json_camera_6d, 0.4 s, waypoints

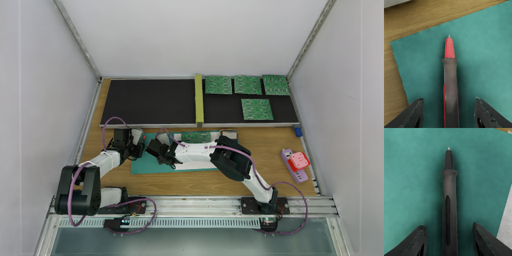R -128 115 1015, -20 -2 98, 92 -35 18, 39. L -262 89 1023, 17 -6 98, 96 25 -15, 41. Camera 950, 0 -51 -86
{"right": {"position": [-0.128, 0.115, 1.015], "rotation": [-0.342, -0.936, -0.089, 0.919, -0.353, 0.175], "gripper": 0.039}, "left": {"position": [-0.262, 0.089, 1.023], "rotation": [0.233, -0.968, -0.097, 0.958, 0.246, -0.147], "gripper": 0.041}}

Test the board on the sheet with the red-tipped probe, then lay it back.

{"right": {"position": [-0.133, 0.110, 1.016], "rotation": [-0.340, -0.935, -0.098, 0.913, -0.354, 0.205], "gripper": 0.038}, "left": {"position": [-0.263, 0.095, 1.026], "rotation": [0.228, -0.970, -0.078, 0.961, 0.238, -0.144], "gripper": 0.040}}
